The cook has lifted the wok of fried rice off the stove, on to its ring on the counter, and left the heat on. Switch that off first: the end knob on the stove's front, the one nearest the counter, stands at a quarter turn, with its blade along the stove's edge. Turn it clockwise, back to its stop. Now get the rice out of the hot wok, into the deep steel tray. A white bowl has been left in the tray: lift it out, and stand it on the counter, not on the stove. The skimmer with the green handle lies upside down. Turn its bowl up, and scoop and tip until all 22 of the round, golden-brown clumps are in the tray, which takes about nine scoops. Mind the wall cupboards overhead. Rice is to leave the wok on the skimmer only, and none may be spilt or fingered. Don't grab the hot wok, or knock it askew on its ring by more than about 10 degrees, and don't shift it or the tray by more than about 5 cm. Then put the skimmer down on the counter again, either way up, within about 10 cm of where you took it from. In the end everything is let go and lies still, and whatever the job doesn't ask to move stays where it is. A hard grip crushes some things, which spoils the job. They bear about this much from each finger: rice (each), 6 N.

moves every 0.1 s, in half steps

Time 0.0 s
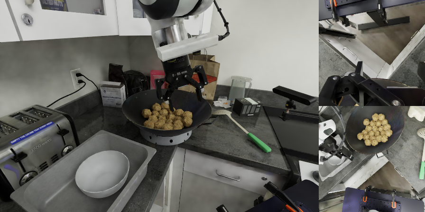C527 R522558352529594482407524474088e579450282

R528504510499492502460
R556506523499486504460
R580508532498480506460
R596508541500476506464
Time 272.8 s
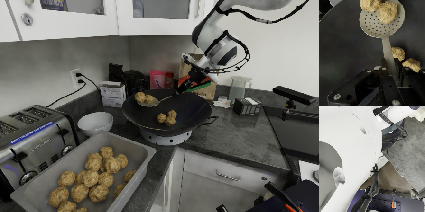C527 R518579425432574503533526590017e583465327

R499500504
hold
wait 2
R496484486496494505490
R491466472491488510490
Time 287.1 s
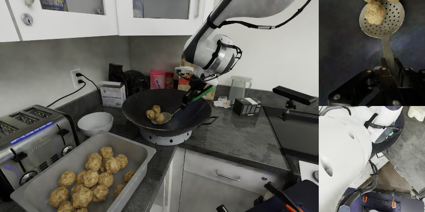C527 R529593420461592506552516584017e580464325

R473494515507500519490
R479492515504500514490
R479492515504500516490
R478492512504500516490
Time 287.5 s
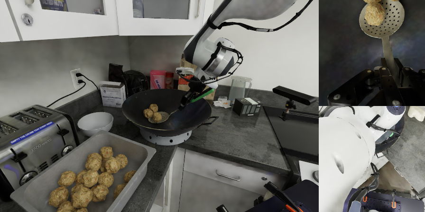C527 R527594420455589507550519584017e581465327

R473490513505500518490e507508511
R479490515504500516490
R485488516503500509490
R489486517502500507490
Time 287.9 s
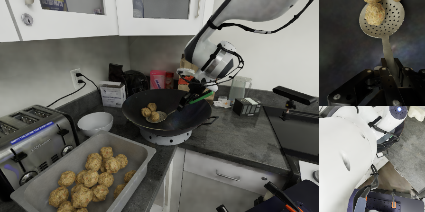C527 R525595420450586508549521584017e582465328

R489484517
R489484517
R489484517
R489486516
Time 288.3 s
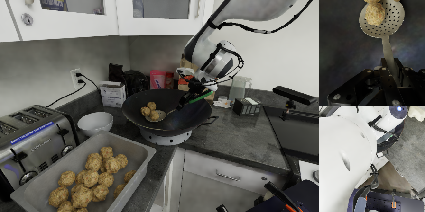C527 R524594421449586508549521585017e582466328

R495490511
R498496506
hold
hold
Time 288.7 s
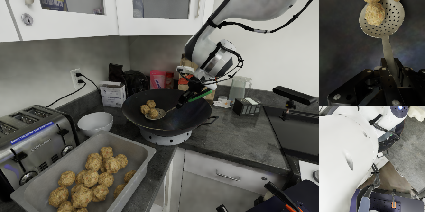C527 R524593423448585509549521585017e582466328

hold
R499500496
R499498496
R499498496
R499498496
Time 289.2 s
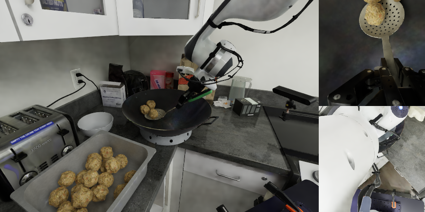C527 R524593422448585509549521585017e582466328

hold
hold
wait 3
R497508510500502508490
R492516519499502516490
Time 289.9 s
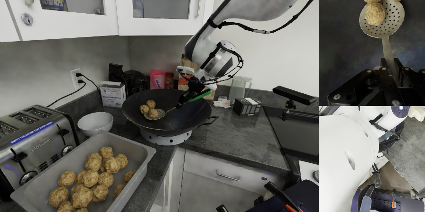C527 R524593422447584508549522584017e583466329

R489518530500502523490
R486520542501500523490
R481510551503498520490
R478502554506498516490
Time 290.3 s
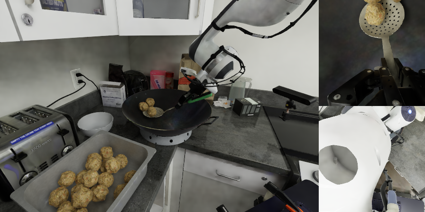C527 R523595426439579509546527585017e586470333

R478496546505498512490
R478496539502498515490
R480500532499496516490
R484504525500496515490
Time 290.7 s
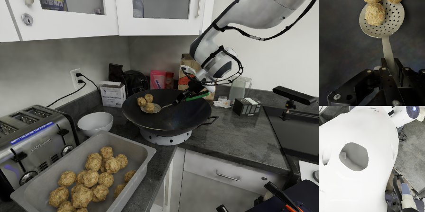C527 R520593431434574509543529586017e587473336

R490514520499496516490
R492522514499496518490
R490526512498496520490
R490528512498496520490
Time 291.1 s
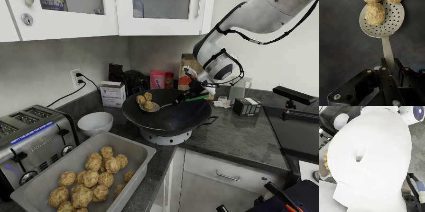C527 R520594433428569507539532586017e590476339

R490528512498496520490
R491522510500496515490
R491516508499498510490
R491510503
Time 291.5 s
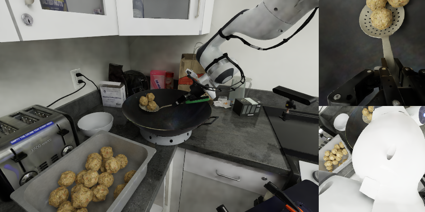C527 R520597434424564506536534587017e593480342

R489506501
R490506499
R492508498
R497510497
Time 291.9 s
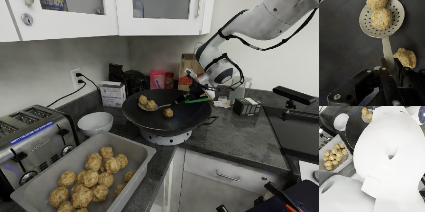C527 R518596435423563506535535587017e593480343

R501510498
R501510498
R501508498
R501508498
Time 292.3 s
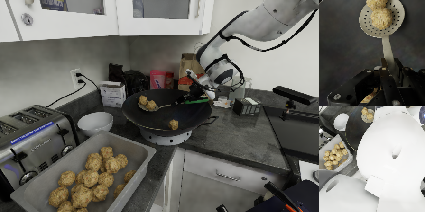C527 R518597434422563506535535587017e593481343

R501506498
hold
hold
hold
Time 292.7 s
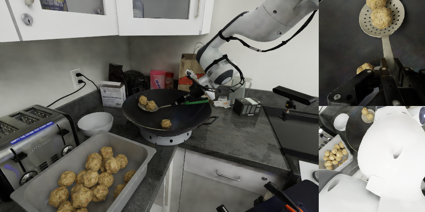C527 R518597434422562505535536587017e593481343

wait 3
R504494501499500498490
R510488503497498495490
R513472504496498493490
R519456506497498491490
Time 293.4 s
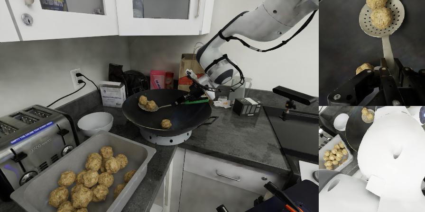C527 R519597435423563505534535587017e593480343

R525416495497496482490
R527380485499494477490
R523394480498496479490
R519420477496498484490
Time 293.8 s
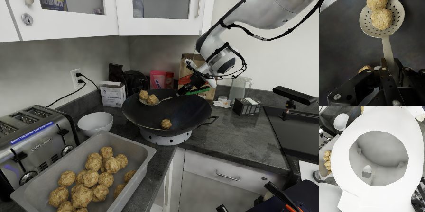C527 R520585437426568505535532588017e591475338

R517460470495498488490
R522490469494498492490
R523502473494498492490
R521500479493500494490
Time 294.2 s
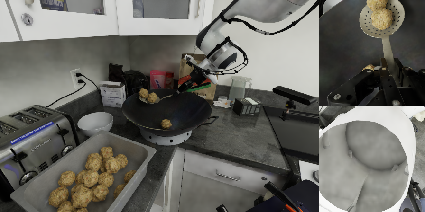C527 R521583435428569504535532588017e590472335

R515494484495500494490
R507486490
R500486492
R497490495
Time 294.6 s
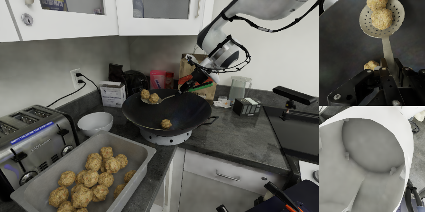C527 R522581433429571503536533587017e590470334

hold
R500504500
R501508502
R503506505
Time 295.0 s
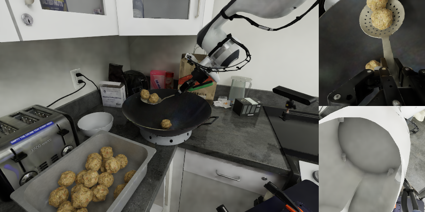C527 R522581432430571502536533587017e589470333

R500504506
R498504506
R496502505
R496502505
R496502505
R496502505
R496502505
R496502507
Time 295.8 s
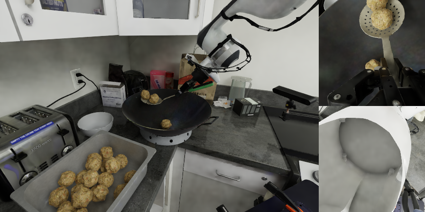C527 R523581432430571502536533587017e589470333

R498500508
R498498508
R496498505
hold
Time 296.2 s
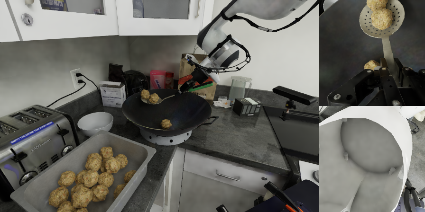C527 R522581433430571502536533587017e590470334

hold
hold
hold
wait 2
R500474485502490501490
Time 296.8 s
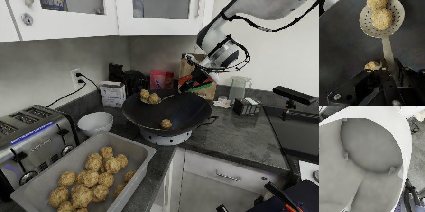C527 R522581433429571502535532588017e590470334

R496446472503480503490
R491428453503468505490
R489416438503460505490
R489424424501454502490
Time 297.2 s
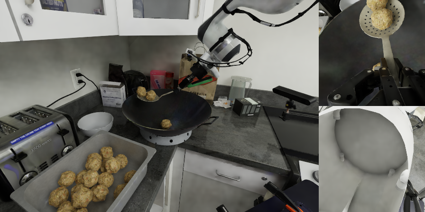C527 R519574428428569493521531593017e590469332

R486436414500450500490
R482456407501448498490
R478470404501446498490
R477482401498448499490
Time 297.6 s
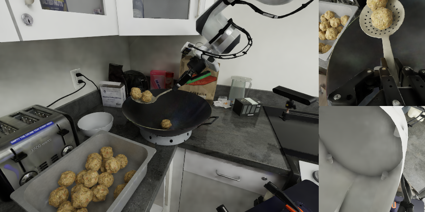C527 R516568416433569474496531595017e589467330

R476490399498448499490
R476494399498450499490
R473498400500452500490
R474502398501454498490
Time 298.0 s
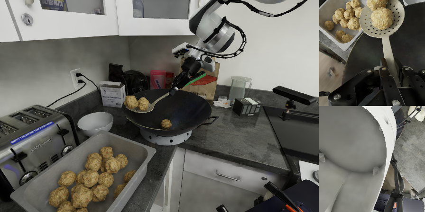C527 R511568403441569458472531591017e587467329

R476506397501456498490
R480512392499460496490
R483514389499462496490
R487514388502464494490
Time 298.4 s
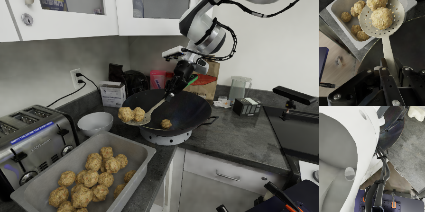C527 R507569391449569448456530584017e585466329

R490514386501464490490
R492514385502466486490
R497510397500470485490
R498508410497474480490
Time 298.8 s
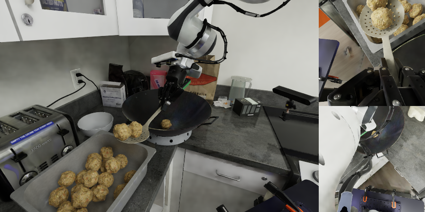C527 R502573376463571440442532575017e581465327

R500506421495478475490
R501506434491484468490
R496506443486488464490
R495506455482494461490
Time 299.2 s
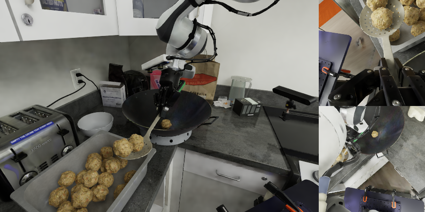C527 R501575367478573435440543568017e578465327

R491508466480500461490
R495512475478508462490
R497514480475514463490
R503514484473520463490
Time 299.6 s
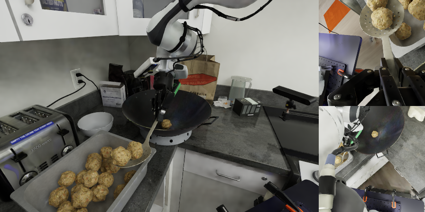C527 R500576362488570429451558565017e575469331

R505512485473524463490
R503510484475524463490
R501506484475526463490
R497498480477526464490
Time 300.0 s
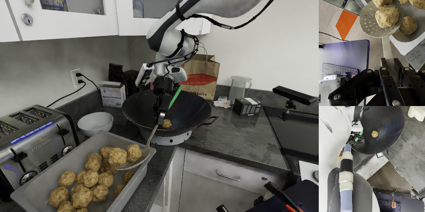C527 R501579361490564424470571563017e573473335

R494490479477526464490
R488482478477528464490
R484476476477530466490
R482472476479530467490
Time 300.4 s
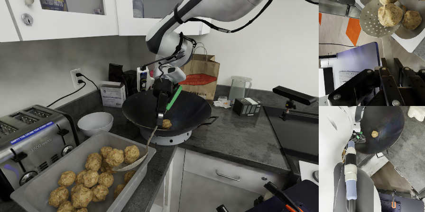C527 R500578359491559420491580559017e572475336

R482472476479530465490
R480470475479530465490
R480470475479530465490
R478466475480530463490
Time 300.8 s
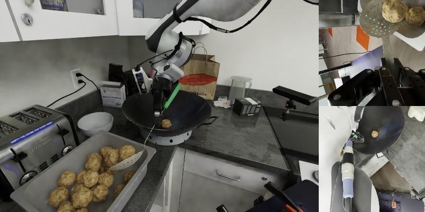C527 R498575356488554417512584553017e571475336

R478464475480530463490
R476456474480528463490
R476448474480526463490
R476434476478524462490
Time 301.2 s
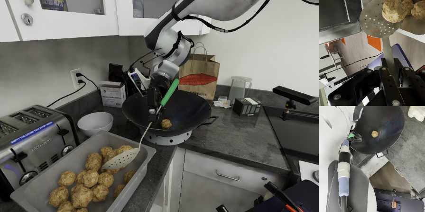C527 R495570353487548414533584542017e570475336

R475422478478522462490
R480424484481518467490e473488477
R483428489483514472490e471486477
R488450490489510480490
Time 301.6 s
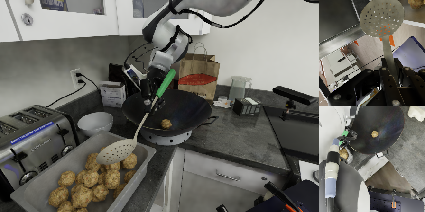C527 R492561352487542410548582532017e568475335

R492468491493506488490
R497480491496506493490
R500486492495504494490
R500486492495504494490
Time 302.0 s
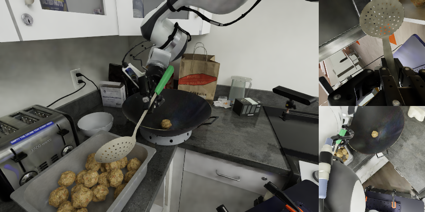C527 R492560352487542410551581530017e566474334

R500486492497504497490
R498488493
R500492494
R502496494
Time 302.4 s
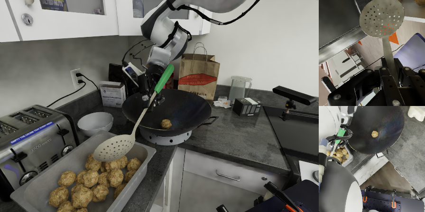C527 R491558351486541410552581528017e566474334

R502500494
R504502495
R503504497
R503504497
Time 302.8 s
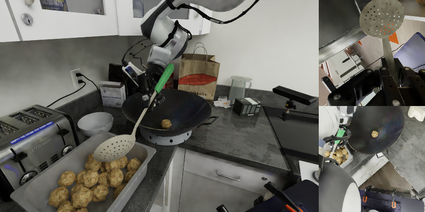C527 R492558351486541410552580528017e566473333

hold
hold
hold
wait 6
R519498520509510505490
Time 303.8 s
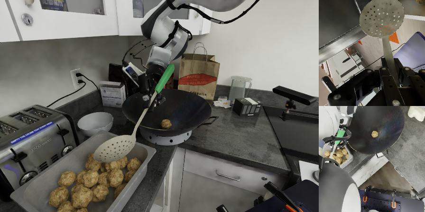C527 R492558351486541410552580528017e567472332

R541494537518520510490
R554484556528526512490
R560474566533526514490
R552468572539522516490
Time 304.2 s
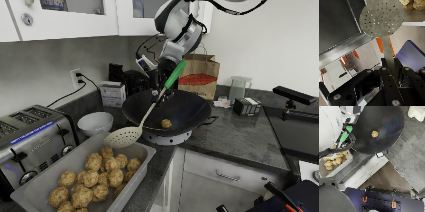C527 R499556360473550418551580532017e572467328

R537466572542516514490
R526470574544512515490
R521472577544508515490
R522482580543504511490
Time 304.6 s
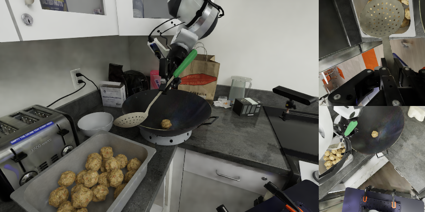C527 R503551372463564432548576545017e576461320

R530488582541502508490
R541502581540496499490
R551516580540490491490
R560526578538486484490
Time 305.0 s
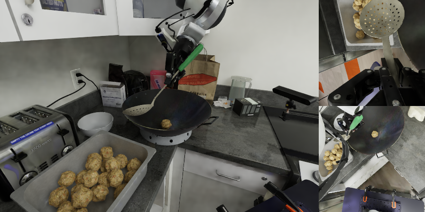C527 R509550384462575446547566559017e577459316

R562530579537484480490
R564532579538484478490
R563532581537482475490
R563532581537482475490
